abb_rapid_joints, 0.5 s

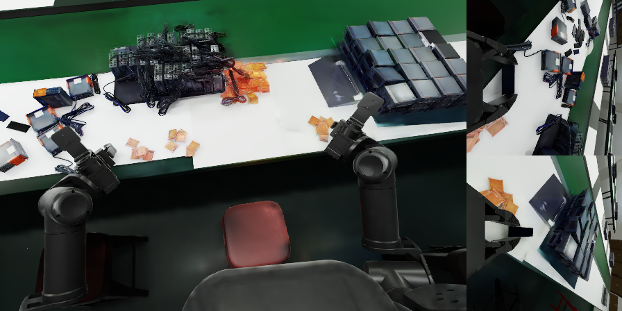R joints -11 -15 -8 -108 -65 50 -75, 504 -421 25, 48 -54 -69, -74 -67 0, 28. L joints -13 29 1 -105 73 48 67, 537 405 16, 60 40 -69, 56 -83 1, 72. Camera 140 24 734, 42 -6 -91, -15 -99 0
T_ROB_R: MoveAbsJ [-11.4,-14.5,-8.4,-107.7,-64.8,50.4,-75.4], vmax, fine, tool0;
T_ROB_R: g_MoveTo 27.7;
T_ROB_L: MoveAbsJ [-12.6,28.9,0.6,-104.6,73.4,48.4,66.9], vmax, fine, tool0;
T_ROB_L: g_MoveTo 72.0;

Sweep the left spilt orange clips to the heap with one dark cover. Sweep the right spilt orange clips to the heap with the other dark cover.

T_ROB_R: MoveAbsJ [-6.3,-16.3,-5.5,-112.9,-67.5,48.4,-76.2], vmax, fine, tool0;
T_ROB_R: g_MoveTo 22.7;
T_ROB_L: MoveAbsJ [-7.9,42.4,0.2,-107.4,73.6,53.9,43.2], vmax, fine, tool0;
T_ROB_L: g_MoveTo 67.6;
